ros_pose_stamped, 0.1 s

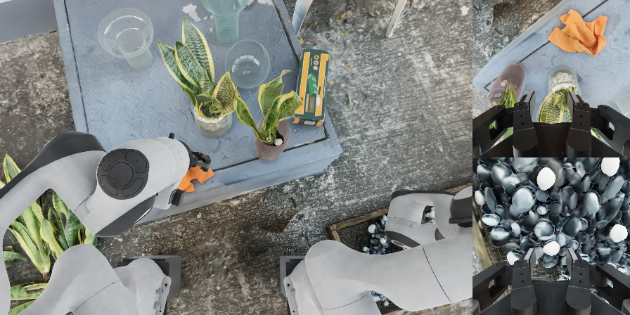R 130 -615 91, -2 10 -99, -98 -19 0, 40. L 320 74 683, 35 -12 -93, 33 95 0, 42. Camera 113 -47 1406, 26 2 -96, 0 -100 -2
right_pose: {position: {x: 0.1303, y: -0.6146, z: 0.0910}, orientation: {x: -0.772, y: 0.634, z: 0.042, w: 0.033}}
right_gripper: {position: 0.0397}
left_pose: {position: {x: 0.3205, y: 0.0741, z: 0.6831}, orientation: {x: 0.162, y: 0.968, z: -0.030, w: 0.188}}
left_gripper: {position: 0.0420}

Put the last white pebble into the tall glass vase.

right_pose: {position: {x: 0.1292, y: -0.6156, z: 0.0747}, orientation: {x: -0.772, y: 0.634, z: 0.041, w: 0.032}}
right_gripper: {position: 0.0398}
left_pose: {position: {x: 0.3206, y: 0.0739, z: 0.6831}, orientation: {x: 0.162, y: 0.968, z: -0.030, w: 0.188}}
